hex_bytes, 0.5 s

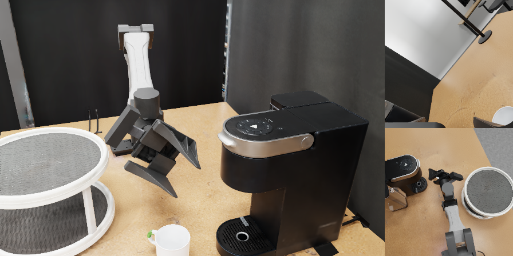R -9 404 568, 33 5 -94, -59 79 -17, 74. Camera 603, 1 45 89, 100 -1 0

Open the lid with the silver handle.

8455EE7D27BE8C3BC9000
